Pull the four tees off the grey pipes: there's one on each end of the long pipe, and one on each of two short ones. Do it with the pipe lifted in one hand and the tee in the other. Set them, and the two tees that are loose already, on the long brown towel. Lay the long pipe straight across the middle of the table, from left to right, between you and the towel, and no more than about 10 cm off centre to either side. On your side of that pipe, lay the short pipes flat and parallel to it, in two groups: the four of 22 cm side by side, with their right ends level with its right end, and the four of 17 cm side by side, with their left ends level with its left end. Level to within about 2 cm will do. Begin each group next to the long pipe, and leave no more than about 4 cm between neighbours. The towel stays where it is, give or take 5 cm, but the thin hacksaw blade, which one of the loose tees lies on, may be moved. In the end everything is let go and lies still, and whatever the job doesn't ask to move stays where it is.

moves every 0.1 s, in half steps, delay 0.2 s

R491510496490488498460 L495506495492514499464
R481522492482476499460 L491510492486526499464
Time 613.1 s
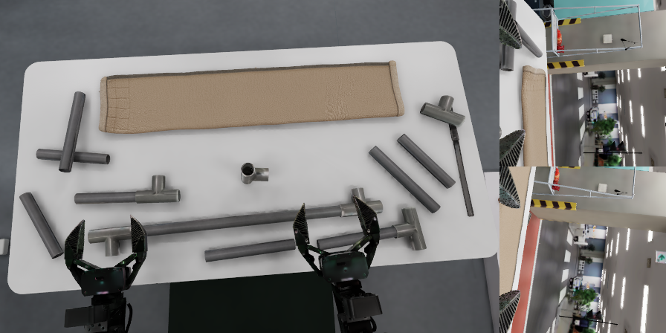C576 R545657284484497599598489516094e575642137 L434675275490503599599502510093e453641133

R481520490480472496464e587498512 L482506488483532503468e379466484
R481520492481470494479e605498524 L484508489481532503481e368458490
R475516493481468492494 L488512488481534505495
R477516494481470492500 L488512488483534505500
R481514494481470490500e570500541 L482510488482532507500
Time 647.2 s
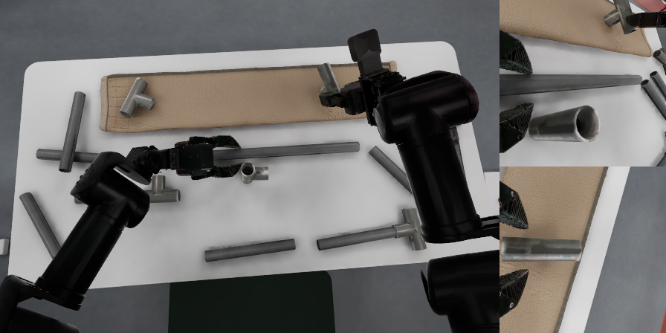C576 R562691350486586549594495535052e583617242 L503704310574564520506523403038e429634219

R529462463502492500500 L494486497
R542486451502490500500 L490476498
R542498449502488502500e579516456 L486470499
R545510443500488502500e580510454 L484462499
R553510447500490498500 L482460497
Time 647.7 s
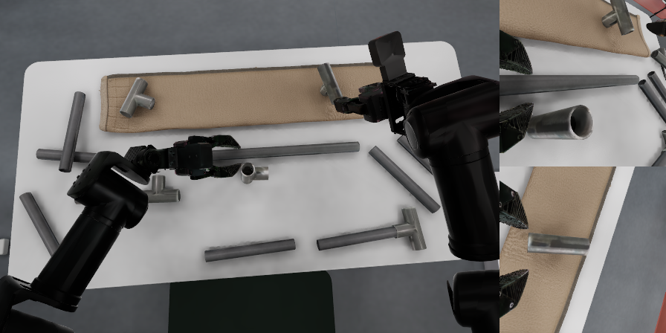C576 R569683340481586548591497542052e597621235 L502700309574564520506523403038e426634218

R545512445500488500500 L482456497498498498500
R543514445500488500500 L482454497497496495500
R547514446500490500500 L485454495496492491520
R543512445498490502500 L487458494494486487520
R547510446500490502500 L488464490493484484516
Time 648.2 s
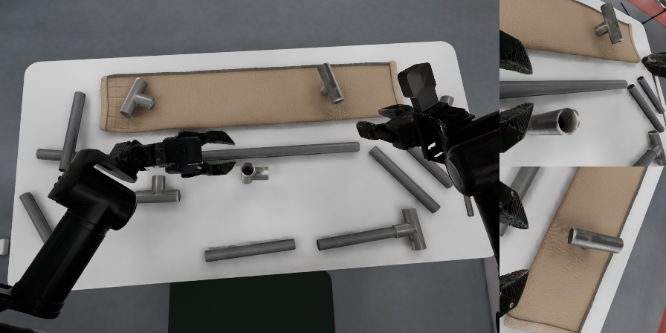C576 R580685328477585547587497549052e613622224 L499690308575562520509521403040e421632215

R546510448500488500500 L490466486493484482507
R547514444498488500500 L493468484493482482500
R545512445500490500500 L495470481493482482500
R547514444500490500500 L501474474493482482500
R547514444498490502500 L505480471495480483500
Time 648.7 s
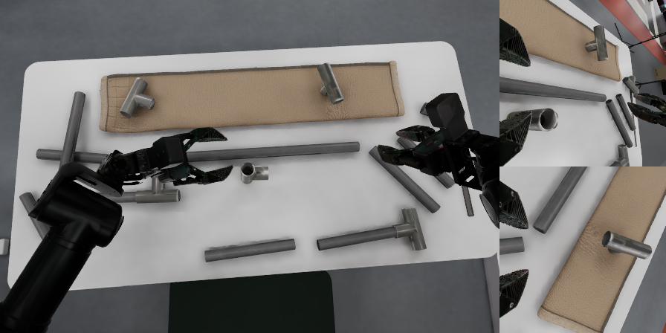C576 R591687315471585544582498558052e626618211 L498681305580552528526512404058e416634207

R547512446498490502500 L508486467495482481500
R542510451500490500500 L510492467495484483500
R527510464500494500500 L504498478498488489500
R520510469498496500500 L506496481498490489500
R517506473498494502500 L505494483498490489500
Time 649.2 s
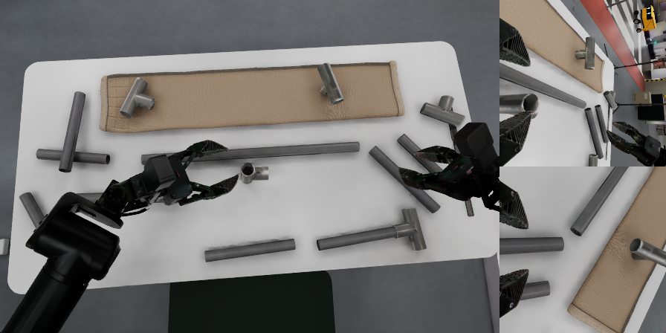C576 R602689303467585541576499564052e636612199 L501677299582541539542503409058e414637195

R520504477 L507496483500492490500
R518504481500496500500 L506496487499492492500
R510504488 L501498492499496496500
R508504489 L503496493499496496500
R508502489 L503496493499494494500
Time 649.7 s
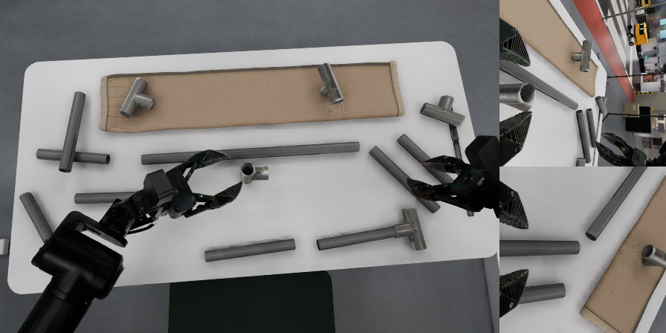C576 R606691297465585539574499568052e639608194 L502676295582536545549499413058e414640188

R512502488 L506498489499494494500
R510502490500498500500 L504498491499494494500
R508502489 L504494491501494492500
R508502491500498500500 L501496492501496494500
R505500495 L501500496
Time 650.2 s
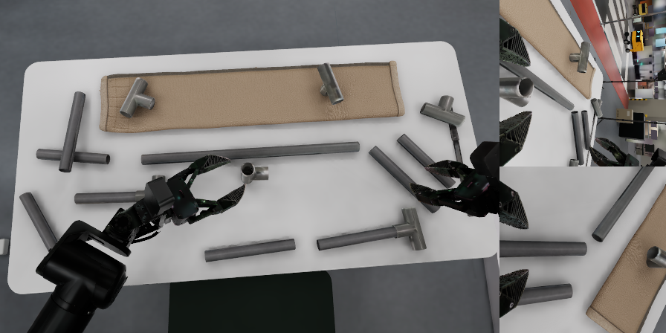C576 R608691295464585539573500568052e640606192 L503676294581532549553497415058e415641185

hold
L500496502
L498496502
hold
hold
hold
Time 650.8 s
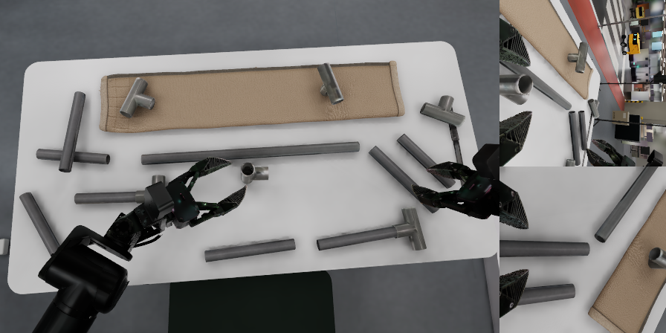C576 R609691294464585538573500569052e640606192 L504676293581531550554496416058e415641183

hold
R495518503
R493534507
R489548506 L509518506
R490548508 L518536513
R491544506 L526546513
R493538507 L526542515
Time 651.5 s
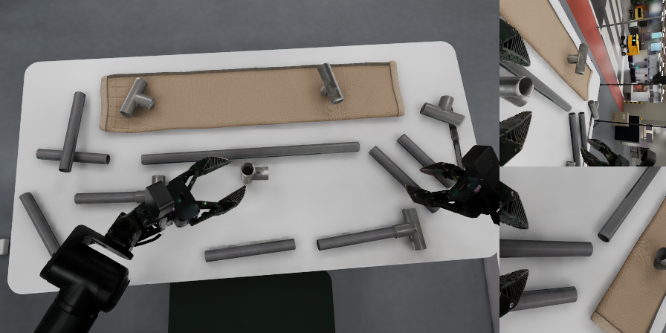C576 R607699296464585538572500569052e638611193 L505679294581530550554496416058e417642184

R495530505 L520534512
R495526505 L517528509
R497514504500500500460 L511514506500500502460
R498506502500500500460 L508504501500500502460
R500502502500500500460 L504498501500500500460
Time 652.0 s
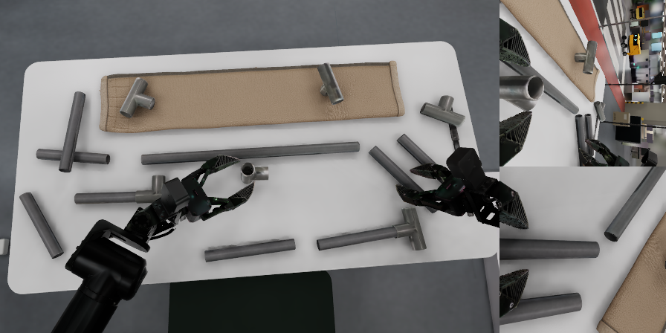C576 R606706297464585538572500569044e635615195 L509687297581531550554496416051e422645187

R500502500500500500475 L502500500500500500467
R500500500500500500475 L502502500500500500468
R500500502500500500475 L502502500500500500468
L502500500500500500468
R502482500 L502482500
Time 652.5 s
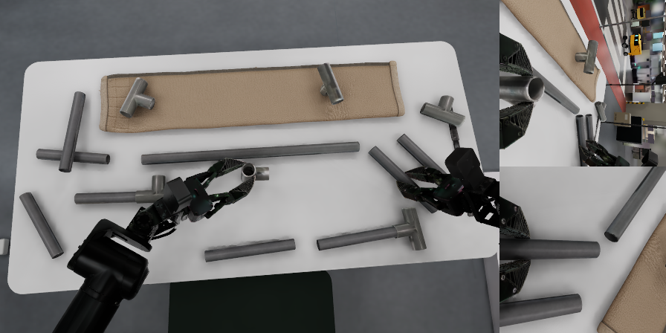C576 R606706297463585538572500569026e635615195 L509686297581531550554496416032e423645187

R500464498 L500462500
R500442502 L498442502
R499436504 L496434501
R501458504 L498458502
R501484504 L498482502
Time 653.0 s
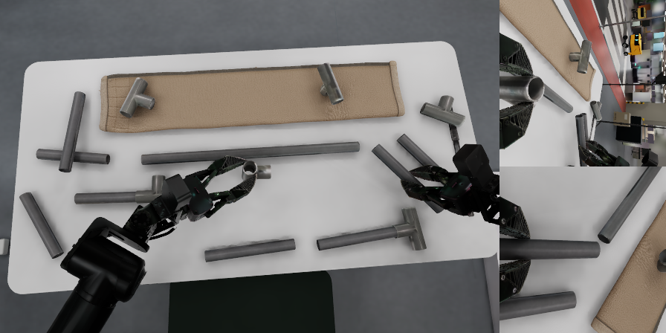C576 R606698296463585538573501569026e637612195 L510679297581531550554495416032e421644187

hold
hold
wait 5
L487502514498508512490
L475504526495516526490
L468496543498518532490
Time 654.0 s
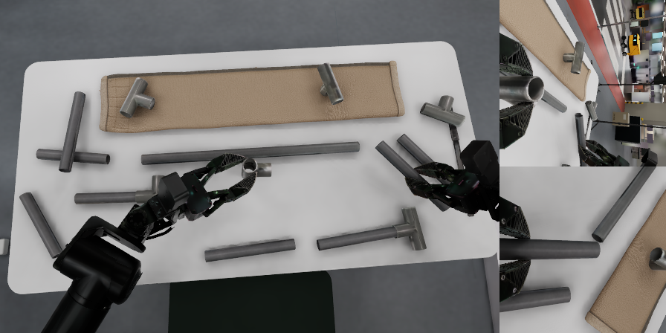C576 R606695297464585538573500569026e638610194 L509676297581533549553496415032e419643189

L470494541500520533490
R484500501502492498490 L470496541500520533490
R469498502502486498490 L468498541502518533490
R455500502502482500490 L470498541502518531490
R453500503502480498490 L470500539502518531490
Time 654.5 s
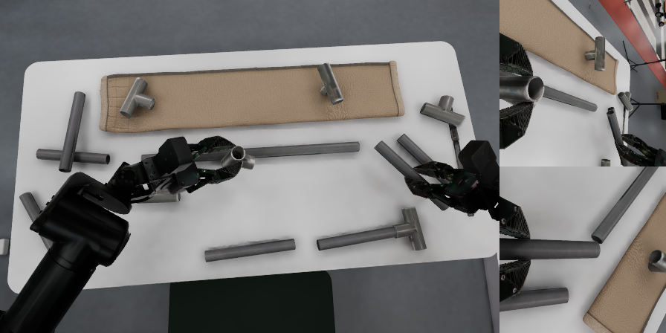C576 R603695297463585537569499572026e637611195 L500677306574558534536507407032e416634207

R448500505502478498490 L468498541504516531490
R446498506502478498490 L470498539506516532490
R446498506504478499490 L471500537506516532490
R446498504504476499490 L475500538506516532490
R446500504502476498490 L475498538509514530490
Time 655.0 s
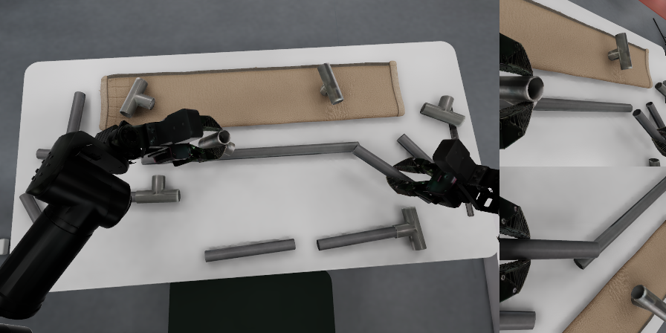C576 R591694298458585532555496584026e635613199 L492678315560576526519518403032e417624221

R446500504502478498490 L475498538511514530490
R448500507504478499490 L473500536511514528490
R450500505504478499490 L473500536511514528490
R450500505502478498490 L471502537511512528490
R450500505502476498490 L473500538513512527490
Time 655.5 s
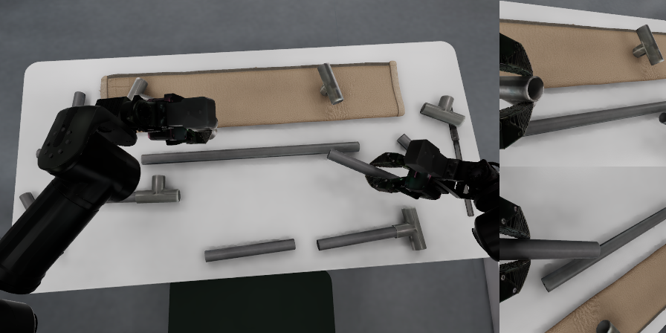C576 R578694299453585525536493593026e631616205 L483678324541587527501530404032e420617229

R448500507504476501490 L473500536515512527490
R450502505504478501490 L471502535515510527490
R450504505502478498490 L473502536516510525490
R450504505502478498490 L473502536516510523490
R450504505504478501490 L471504535518508524490
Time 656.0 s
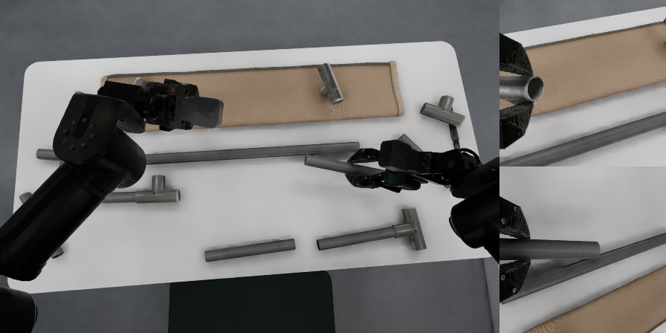C576 R566694300449584518518490598026e627618210 L476679333524590535485539409032e422613233

R455508504504478501490 L471506535518508524490
R460518505504480501490 L476514532518508522490
R465526504502480498490 L476518532519508520490
R478532500500486498490 L480530523519508518490
R487530502500494500490 L485538516516506515490
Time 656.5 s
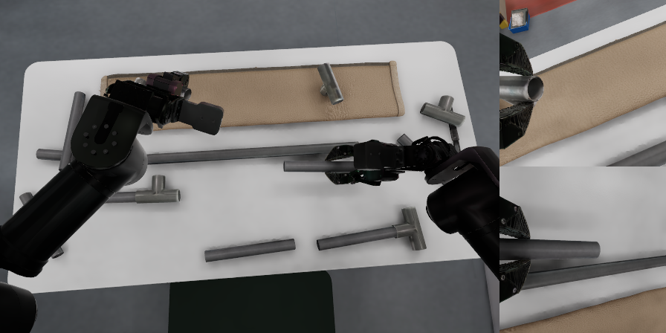C576 R554696302446584511498486599026e621621216 L468680342509586549470550418032e423612234

R498522502 L491534502508502510490
R500518500 L498528500
R500516500502498500490 L504524501
R500516498 L502524498
R500516498 L500520498
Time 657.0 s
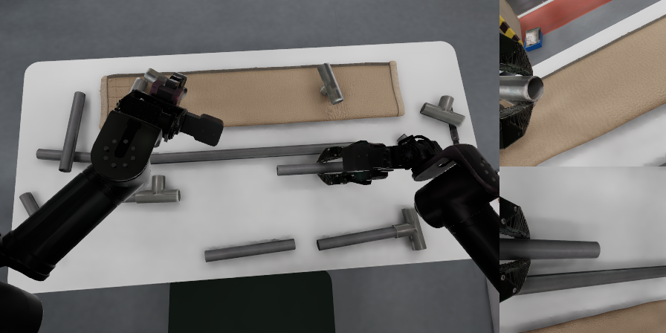C576 R551702302446584509493485599026e617623219 L465687345503582558464555425032e424615233

R500512498e490512498 L502514498
R502512498 L504514499
R500512498 L504516501
R502514498 L502518498
R502512498 L502514498
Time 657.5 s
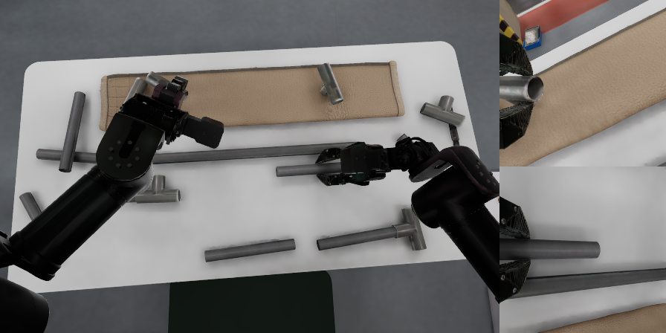C576 R551704302446584508493486599026e615625219 L465690345503582558464555425032e425617233

R502508498498500500514 L502508498500502502520
R500506498498500500513 L504504501500502502520
R500502500500500500511 L504502501500500500518
R500502498500500500505 L502500500500500500509
hold
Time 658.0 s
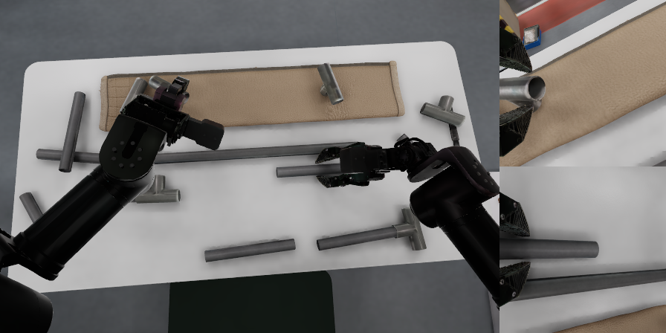C576 R551705302446584508493486599035e615625219 L465692345503582557463554424046e426617233

hold
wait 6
R502488500 L500492498
R506478501 L501482494
R506460499 L495466493
R504444501 L492458490
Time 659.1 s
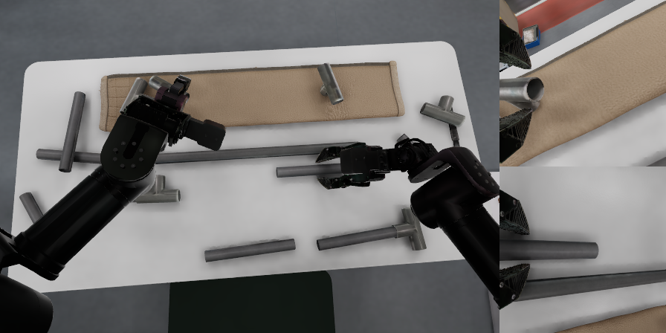C576 R552705301446584508493486599038e615625218 L466692345503582557463554424051e426617233

R478444498504500503520 L485458481496498499500
R452452493505500505520 L479462470491498496500
R434472486505498507516 L468472464487496494500
R430486485505500507506 L463480459485494493500
R428496485505500507500 L462492452483494493500
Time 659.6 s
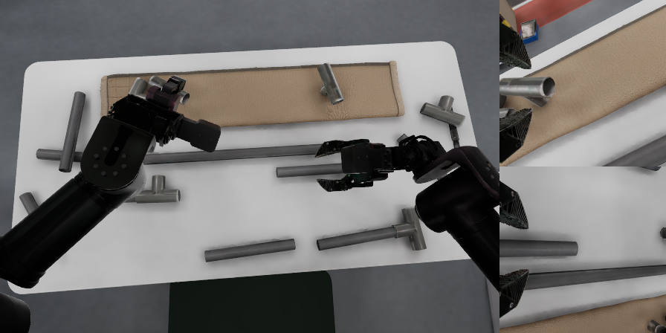C576 R545693300444582510493484598056e618623217 L463683338504586552465550421051e418614230

R426498484505498507500 L460502450483494493500
R426500482503498507500 L459508450483494493500
R426498482503500507500 L460508450483494491500
R426498482503500507500 L460508450483492491500
R426498482503498507500 L459510450483492491500
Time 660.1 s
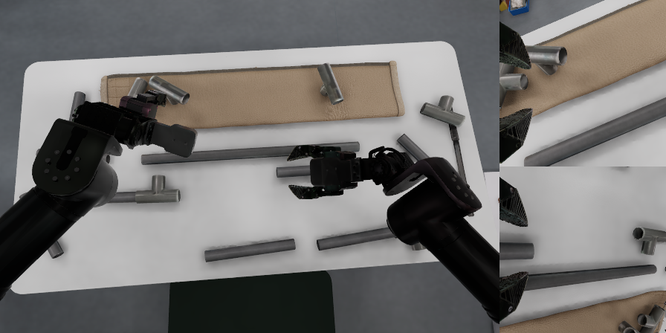C576 R527692296439578513495479598058e613628217 L454683325509592538472539412051e410612225

R426498484505498505500 L459510450484492489500
R428498485505500505500e464528497 L457510449484492489500
R426498480503498507500e462528495 L457508449484492489500
R426498482502500509500 L459508450484490489500
R429498487505500507500 L458508452484490489500
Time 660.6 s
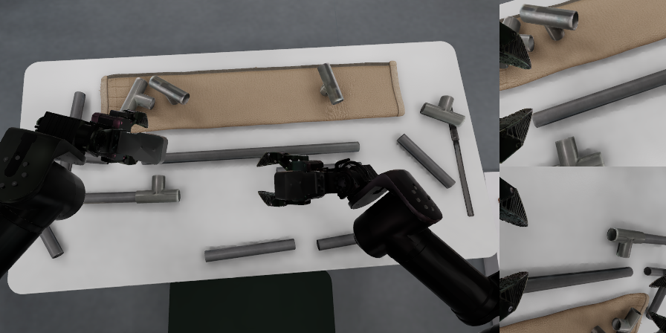C576 R510692293436575515495476597058e606633217 L446685313515595526480528406051e403610218

R426500482503498507500 L459510450484490489500
R426498482503498507500 L457510449484490487500
R430500485503500505500 L457510449484490487500
R430502483503500505500 L455510449486488487500
R428502483503498505500 L457510449486488487500
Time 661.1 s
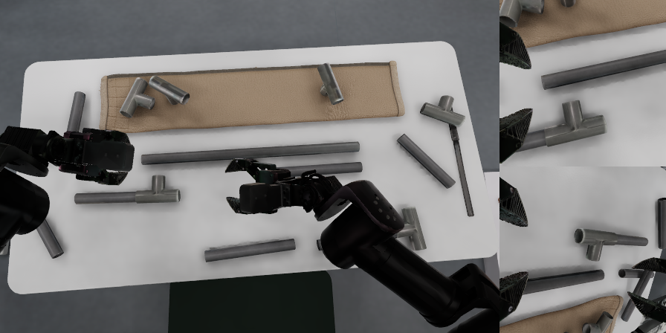C576 R492691289431570518496472596058e597638217 L437687301525596513490516402051e397608211

R430502485503498505500 L456510451486488487500
R437502486503500505500 L461510456488490490500
R459502492 L471508470491492494500
R469504492502500502500 L478506476493494495500
R470504496 L482504478493494493500
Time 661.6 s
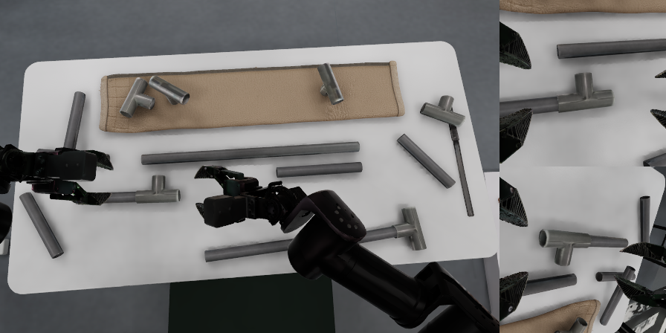C576 R475691286428566520496468595058e587641218 L429689289535594505500505400051e393605204

R469502492502498502500 L478504478493494495500
R474502495 L481504482495494495500
R488502500 L488502490
R490500500 L487502492
R489500502500502500500e500494510 L492502490498498498500
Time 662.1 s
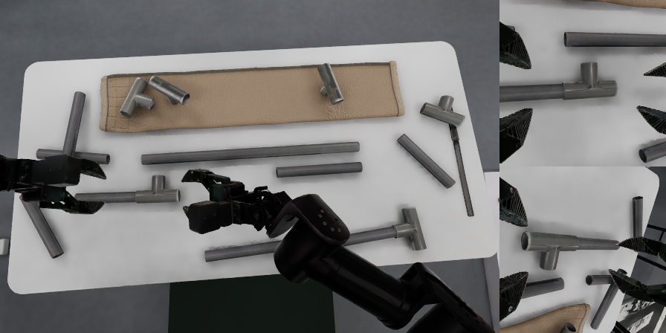C576 R468691284426565520496467594058e583642218 L426690284540592502504500400051e391604201

R486500499502500502500e500492512 L490502488497496495500
R488500500 L488502490496496497500
R490504500 L486502489496496497500
R490500500 L490500490
R496500501 L491502494
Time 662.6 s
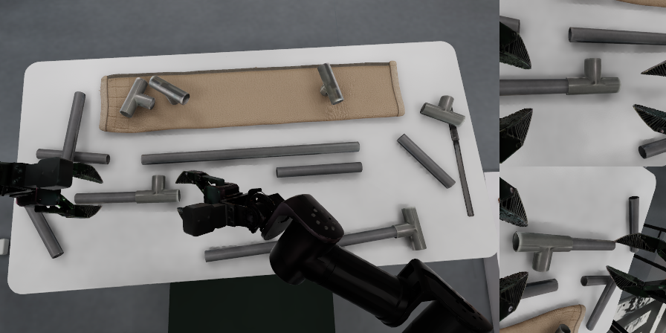C576 R465691283426564520497466594058e582641219 L424690282542591501506498400051e391604200

L494500499
L498500500
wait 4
R493516503 L502518500
R487532506 L504534501502498500500
R485542503500502500500 L510548500
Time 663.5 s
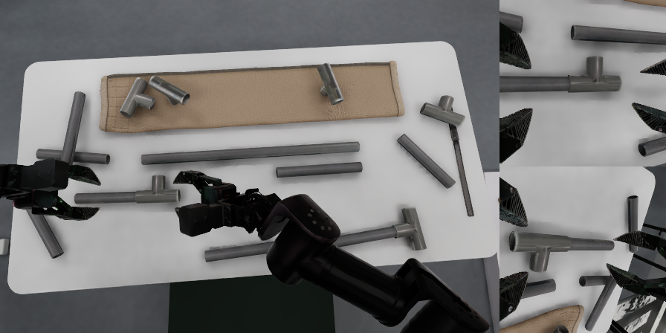C576 R464692284426564521497466594058e580642219 L423691282542591501507498400051e391605200

R485544505 L511552498500498502500
R486542501 L511548498
R487538502e486494512 L511540498
R489530502e491490515 L508534499
R493524503 L508528499
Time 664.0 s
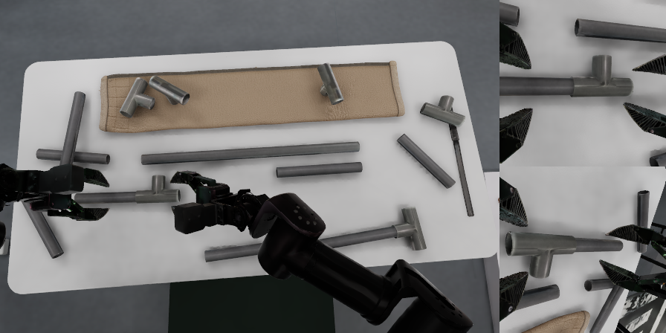C576 R460702285426563522498466594058e575642220 L425702282541591502509499400051e393609201

R496512501500500500460 L504516499500502500460
R498504500500500500460 L502508498500502500460
R500500498500500500460 L502504500500500500460
R500500498500500500469 L502502498500500500474
R500500498500500500469 L502502498500500500474
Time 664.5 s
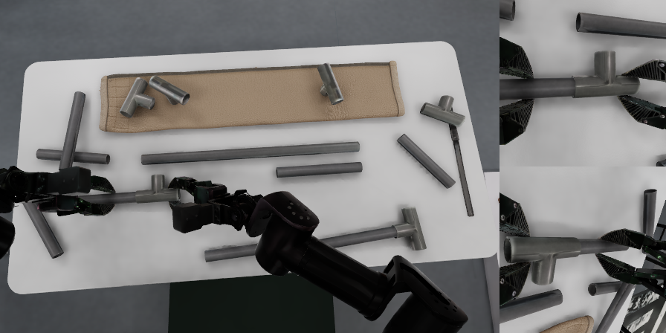C576 R459704286426564522498466594032e574641221 L425705282542591502508499400026e394611202

R500500500500500500469 L502502498500500500475
R500486500 L502488498
R498472498 L502474500
R496454499 L500456500
R497444504e517486519 L499446504
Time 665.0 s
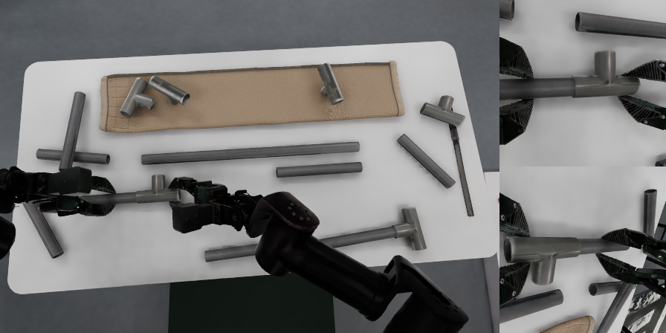C576 R459704285426564522498466594032e574641221 L426704282541591502509498400026e394610201

R497440504e518482522 L499442506
R497440504 L501444504
R496462501 L500464502
R495482503 L499484504
R498494502 L500494502
